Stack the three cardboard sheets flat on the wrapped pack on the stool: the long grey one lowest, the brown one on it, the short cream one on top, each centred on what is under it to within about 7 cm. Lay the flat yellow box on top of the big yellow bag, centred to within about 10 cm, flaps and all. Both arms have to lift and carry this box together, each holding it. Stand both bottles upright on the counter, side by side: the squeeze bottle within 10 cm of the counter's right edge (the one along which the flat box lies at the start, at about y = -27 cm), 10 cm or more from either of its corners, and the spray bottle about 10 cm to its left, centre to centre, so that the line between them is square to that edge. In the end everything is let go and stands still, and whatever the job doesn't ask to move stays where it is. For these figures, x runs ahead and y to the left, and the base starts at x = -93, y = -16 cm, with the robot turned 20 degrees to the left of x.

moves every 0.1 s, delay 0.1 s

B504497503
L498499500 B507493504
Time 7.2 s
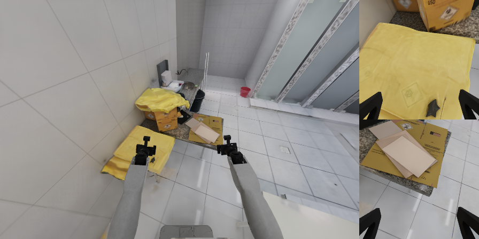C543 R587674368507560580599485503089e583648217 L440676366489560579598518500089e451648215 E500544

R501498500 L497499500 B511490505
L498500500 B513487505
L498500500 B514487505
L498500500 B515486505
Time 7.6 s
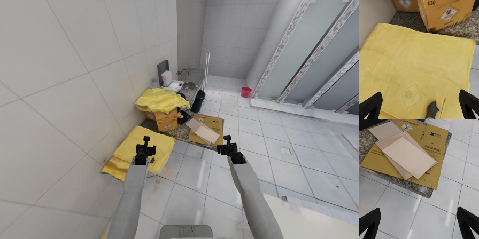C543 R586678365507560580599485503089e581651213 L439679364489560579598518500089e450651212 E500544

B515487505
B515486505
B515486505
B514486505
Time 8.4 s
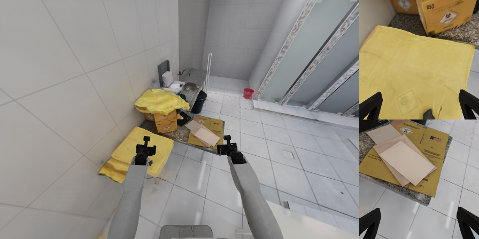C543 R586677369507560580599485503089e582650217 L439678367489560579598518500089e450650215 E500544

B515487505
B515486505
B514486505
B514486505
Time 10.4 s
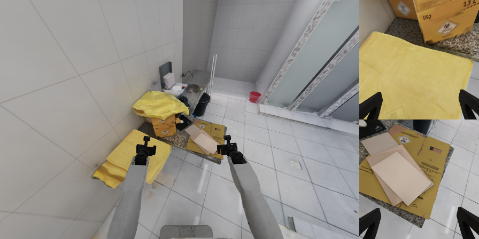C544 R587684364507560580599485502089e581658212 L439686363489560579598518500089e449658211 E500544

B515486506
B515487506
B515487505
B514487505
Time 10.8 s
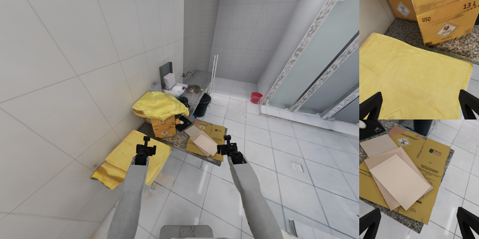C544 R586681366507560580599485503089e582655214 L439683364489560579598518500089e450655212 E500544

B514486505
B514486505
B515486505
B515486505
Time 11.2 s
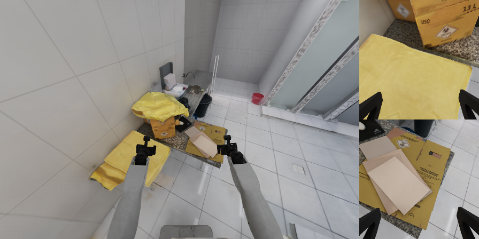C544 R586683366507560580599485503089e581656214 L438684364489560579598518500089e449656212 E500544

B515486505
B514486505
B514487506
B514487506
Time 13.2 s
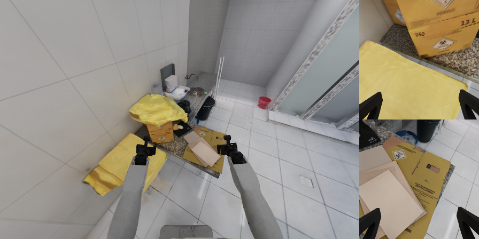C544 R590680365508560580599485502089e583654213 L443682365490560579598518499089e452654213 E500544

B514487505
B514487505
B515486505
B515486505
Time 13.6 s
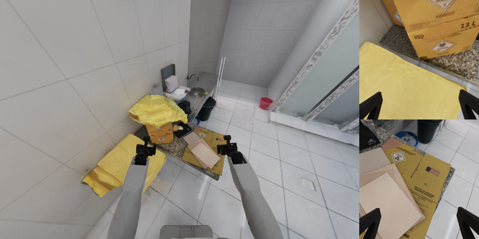C544 R585682365507560580599485503089e580656213 L438684363489560579598518500089e449656212 E500544

B515486505
B514486505
B514486505
B514486505
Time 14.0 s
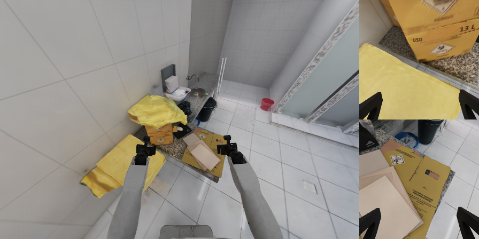C544 R583680371507560580599485503089e578654219 L435682369489560579598518500089e446654217 E500544

B514486506
B515487506
B515487505
B515487505
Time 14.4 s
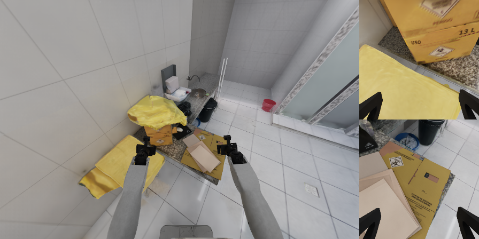C544 R587684367506560580599485503089e583658215 L440685364488560579598518501089e452657212 E500544

B514486505
B514486505
B514486505
B514486505
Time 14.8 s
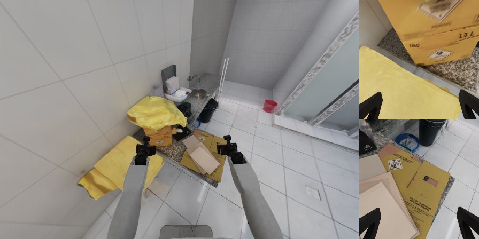C544 R585678366506560580599485503089e582651214 L438679363488560579598518501089e450651211 E500544

B515486505
B515486505
B511490504
B507493502
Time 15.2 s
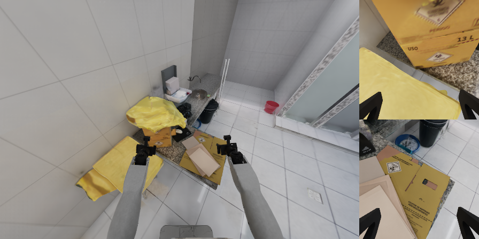C544 R587683368506560580599485504089e583657216 L439685365488560579598518501089e452657213 E500544

B503496501
hold
hold
hold
R493507507499499500460 L508505494502504503466
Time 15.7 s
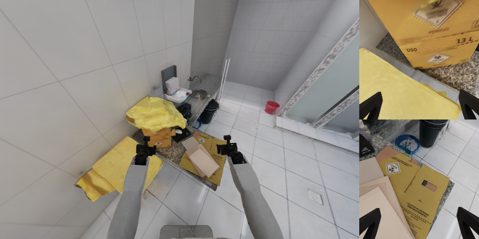C544 R590683364507560580599485502089e585657213 L443685363489560579598518500089e453657210 E500544

R487513514498498501460 L516510489505507506466
R483517519498497501460 L520517482505509507480
R482513521499497501460 L520520480504509507500
R482514520498498501461 L517518482505508507500
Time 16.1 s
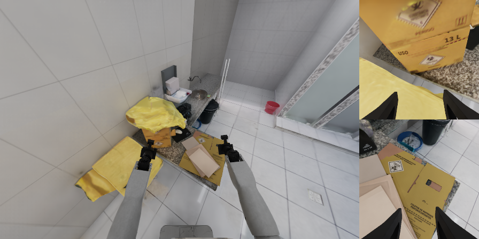C544 R587689368505562578599486505031e584657217 L450687359493553584596525492053e451656205 E500544

R482515520498498501477 L516516483505508507500
R481515520498497501500 L517516483505508507500
R481514520498497501500 L518517482505508507500
R483514520498497500500 L517517483505508507500
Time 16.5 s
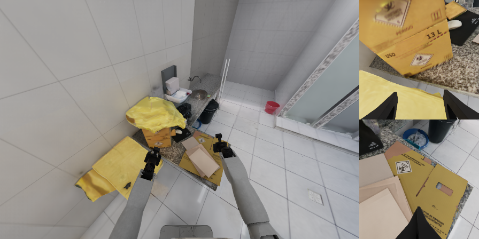C544 R580695375502565576599487509000e582656225 L458693353499545589592535483053e447655197 E500544

R482514520498497500500 L518516483505509507500
R482514520498497501500 L517516483506509508500
R482515520498498501500 L516515484506508508500
R482514519498498501500 L517517483505508507500
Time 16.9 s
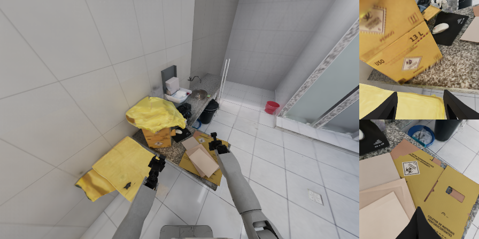C544 R574702382498567574599488513000e579654234 L467698347506537593585546475053e444654192 E500544

R480514519498497501500 L518516483505508507500
R480514520498497501500 L518516483505508507500
R482514520498497501500 L518516484505509507500
R482513520498497501500 L518516484505509507500
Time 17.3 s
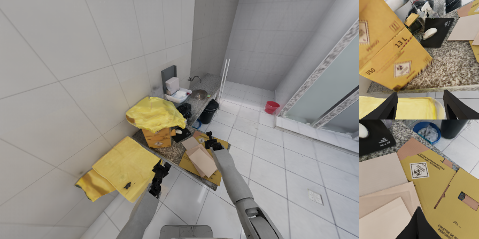C544 R567709389495570572598490516000e576652243 L475704341514531594577556470053e442653190 E500544

R482513520498497501500 L517515484505508507500
R481514520498498500500 L517515484506508507500
R480513520498497500500 L518515484506508507500
R479513520498497501500 L518516484505508507500
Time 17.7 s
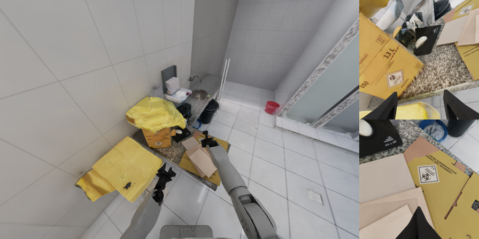C544 R561716396492572569598492520000e573648254 L484710334523524594567566466053e439652189 E500544

R481513521498497501500 L518515486505509507500
R482512521498497501500 L518514486506509507500
R480512521498497501500 L517513488506508507500
R480511521 L517513487506508507500
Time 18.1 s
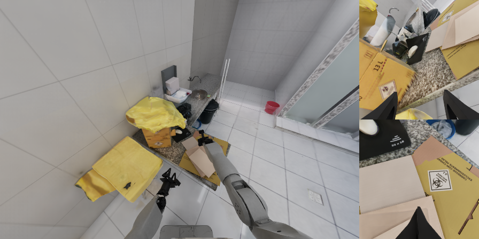C544 R555723403489574566597494524000e568641267 L492716327533520592556575464053e438652189 E500544

R479511521498497501500 L518513486506509507500
R478511521498496501500 L518514486506509507500
R480511522498497500500e482469550 L517514487506508507500
R480511521499497500500 L517517487506508507500
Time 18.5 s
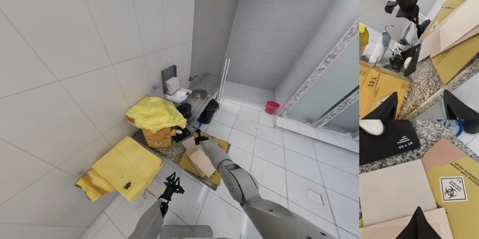C544 R548728409486576564596495527000e562629282 L500720321543516589543583464053e437653191 E500544

R485509516e485484535 L510513492503505504500
R484509514499498501500e489500521 L510514491503505504500
R488507513499498501500 L505510495503503503500
R488510512 L510515491504505504500
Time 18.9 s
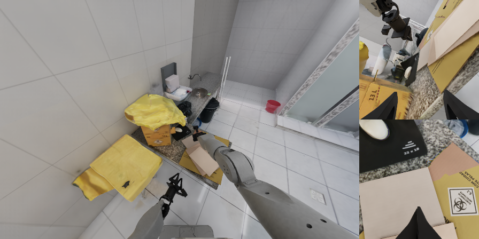C544 R540720413483576562595496530000e556614292 L503712316548513587536588468053e432649187 E500544

R492514509498499500500 L508514491502504503500
R489515508499498500500 L512517488503505504500
R491515508499498501500 L507513492502504503500
R488512510 L511516490503505504500
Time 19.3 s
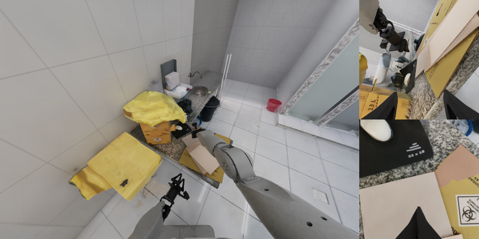C544 R539715420483577561595497530000e555611298 L508707318553512584530590468053e428648191 E500544

R491510511499499500500 L506512493503503503500
R487512510 L511515490504505504500
R490512510499498500500 L508513492502504503500
R490516508 L512516489503506505500
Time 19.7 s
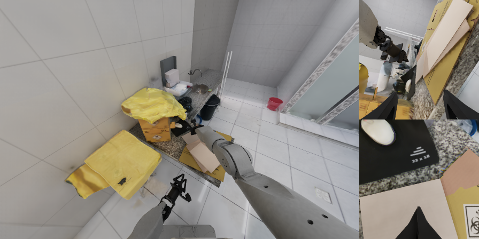C544 R531707423481578559595499532000e550607299 L509698313558511581523593471053e421645189 E500544

R493515509499498500500 L507512493503504503500
R491517508 L510516490503505504500
R492514509 L508513493502503503500
R494521507499499500500 L511517491503505504500
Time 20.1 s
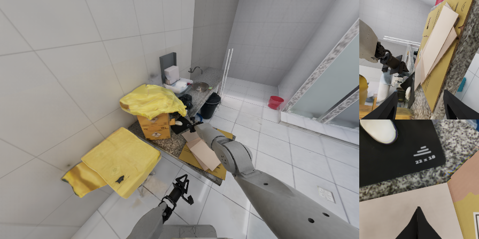C544 R531699425480579558594500534000e551601300 L515689310562511578516595474053e420641188 E500544

R497528503 L516519488506507505500
R498524502 L512517491504505504500
R499514501 L511518494504504503500
R499506502 L514519494506504504500
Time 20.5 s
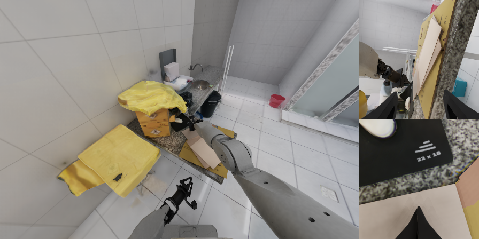C544 R528700426479579557594500534000e549603300 L519688304567510573509597478053e416643188 E500544

R498499503 L519522493507505504500
R499499502 L521521494507505503500
L514513499504502501500
L511510502504501500500
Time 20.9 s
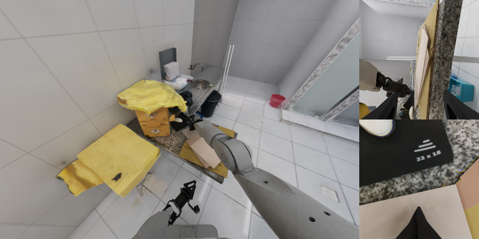C544 R529698428480579557594500534000e549602302 L526694302572508569502599486053e419644192 E500544

L511511501506502501500
L513514500505502502500
L508508500
L507506500502501500500
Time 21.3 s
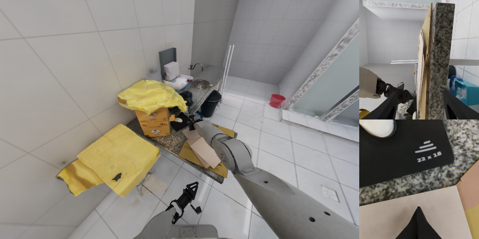C544 R528698428479579557594500534000e549601302 L529697302573505568500600492053e422646195 E500544

L507507500503501500500
L507507501503501500500
L507506500
L507506500502501500500
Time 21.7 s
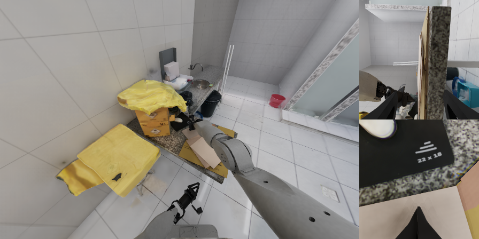C544 R528697428479579557594500534000e549601302 L532700302574503567500600495053e424647196 E500544

L506506500503501500500
L506506501
L504504501
L503501501
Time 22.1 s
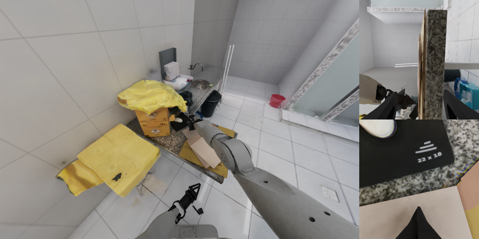C544 R528698428479579557594500534000e549601302 L533702302575502566500600498053e426648197 E500544

hold
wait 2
R500501500502495501500
R500502499504491501500
R503509493506496502500
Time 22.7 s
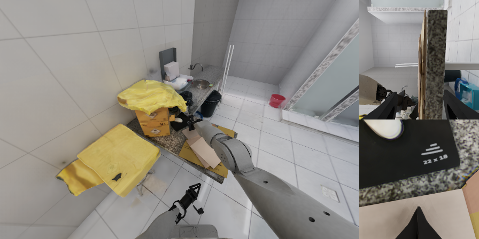C544 R526697428475578557592500540000e550603301 L534702302575501566500600498053e427648198 E500544

R511518486507502502500
R513529475503505502500e520560457
R513534468500505501500e516551460
R512531470498505500500e513539466
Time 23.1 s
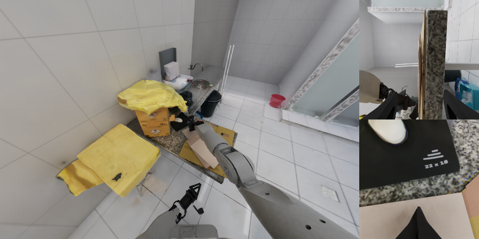C544 R527698426473573563592499540000e554616293 L534702302575501566500600498053e427648198 E500544

R511524475498505500500
R514514485498503500500
R520511489
R525511491
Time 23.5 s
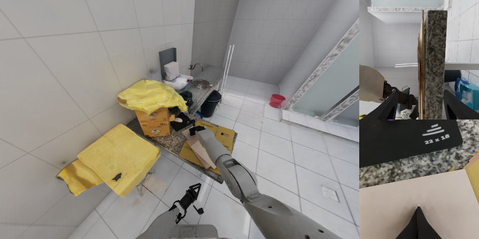C544 R529703420475573564593500536000e558626284 L534702302575501566500600498053e427648198 E500544

R529511491498502499500
R529512491498502499500
R527512491
R527512491497501499500
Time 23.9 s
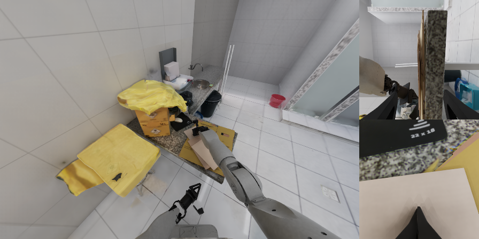C544 R536702419475572564593500536000e562628282 L534702302575501566500600498053e427648198 E500544

R527512491497501498500
R529512490498502498500
R528512490
R527513490e518505493
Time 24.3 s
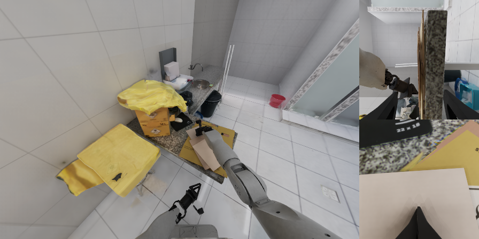C544 R543702418475573564593500536000e567630280 L534702302575501566500600498053e427648198 E500544

R528513490497501499500e518504495
R531512490497501498500
R531513490498502498500
R528513490498502498500
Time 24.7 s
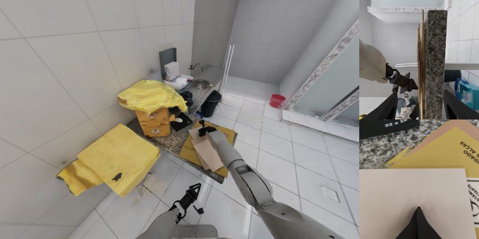C544 R550699419474573564593501537000e574628281 L536699303574501567500600498053e430645198 E500544

R527513489497501498500
R527513489497501498500
R530514489498501498500
R529513489498502499500
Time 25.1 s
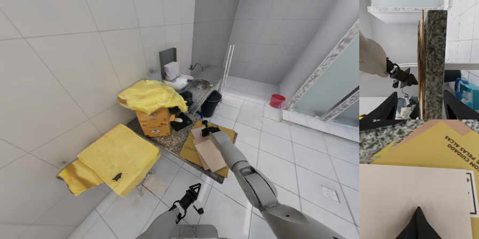C544 R557699419474572564593501538000e578629280 L536699303574501567500600498053e430645198 E500544

R529513489497502499500
R528514489497502498500
R529514489497501498500
R528514488497501498500
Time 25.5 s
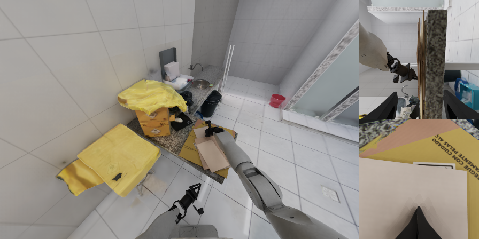C544 R563699418473572564593501538000e582629279 L536699303574501567500600498053e430645198 E500544

R530514488497502498500
R529514488498502498500
R528514488498501499500
R528514488497501499500
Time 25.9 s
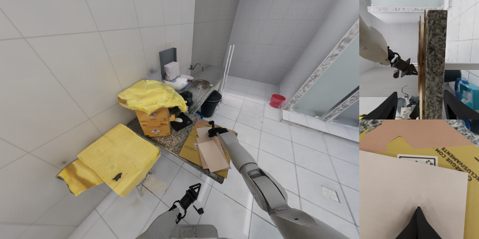C544 R570699417474572564593500537000e586629278 L536699303574501567500600498053e430645198 E500544

R529514488497502498500
R529514488497502498500
R528514488497502498500
R528514488497502498500
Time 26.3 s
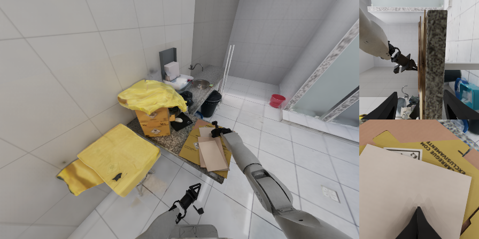C544 R578699416473572564593501538000e590629277 L536699303574501567500600498053e430645198 E500544

R529515488497501498500
R522511489497501499500
R516506490497502498500
R510500490497502498500
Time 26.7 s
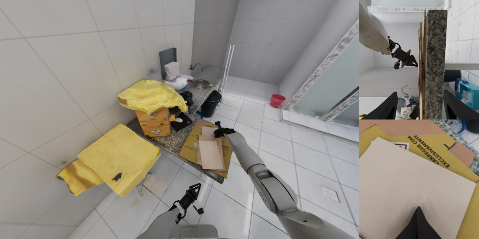C544 R584698415474573564593501537000e593629276 L536699303574501567500600498053e430645198 E500544

R506493492
R502493502499507500500
R500494512500514500500
R492497515500516501500
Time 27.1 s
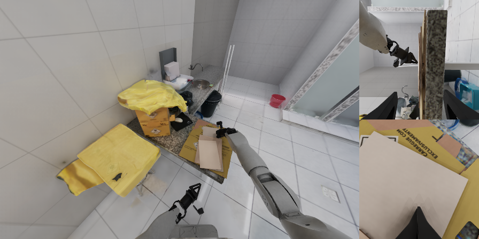C544 R589697414482575563596498529000e593630274 L536699303574501567500600498053e430645198 E500544

R479496516500514502500
R481496516500513502500
R487496514501511502500
R491496512501509502500
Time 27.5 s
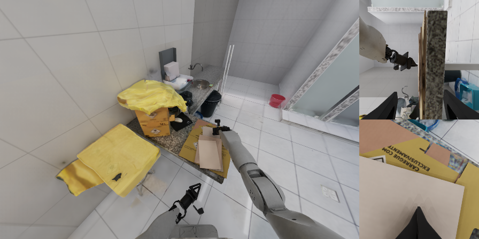C544 R583700418496575566600499508000e580633276 L534702302575501566500600498053e427648198 E500544

R496498506500506501500
R497499505500505501500
R498498506500506501500
R497498507500507501500
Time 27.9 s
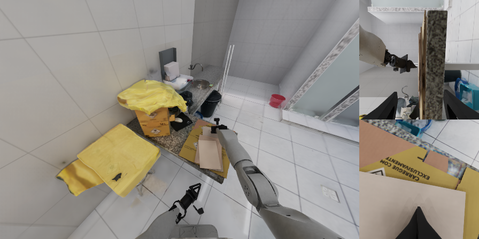C544 R583699420502575566600499498000e575630279 L534702302575501566500600498053e427648198 E500544

R493496508500506501500
R493497508500506501500
R496498505500503501500
R498499502
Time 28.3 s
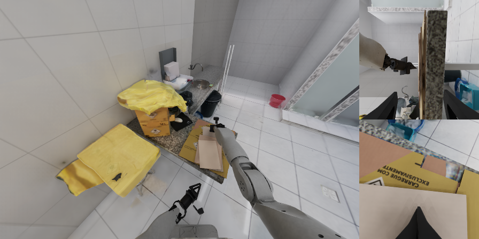C544 R582698423507575566600499490000e571628283 L534702302575501566500600498053e427648198 E500544

hold
hold
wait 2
R492502504
R484502509501499500500
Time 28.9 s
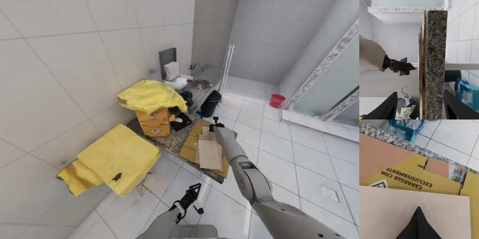C544 R581698423507575566600500490000e570627283 L534702302575501566500600498053e427648198 E500544

R486505501
R489507491
R495511484
R498522477
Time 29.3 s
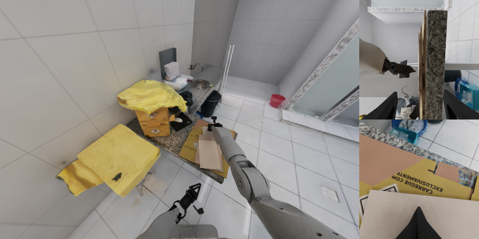C544 R577698425506573568600501491000e569627283 L534702302575501566500600498053e427648198 E500544

R499525476
R499520479
R498514478
R498514474
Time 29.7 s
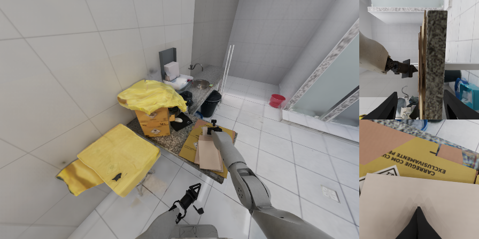C544 R576702419506572569600500491000e569632277 L534702302575501566500600498053e427648198 E500544

R499514473497500500500
R499514473497500500500
R499514473497500500500
R499514473497500500500
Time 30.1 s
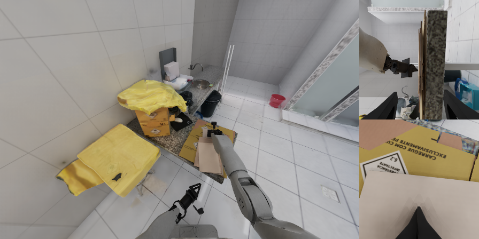C544 R575702412506572569600500492000e569639269 L534702302575501566500600498053e427648198 E500544

R500515472496500500500
R500514472496500500500e507513477
R500514473497500500500e508512477
R502514473
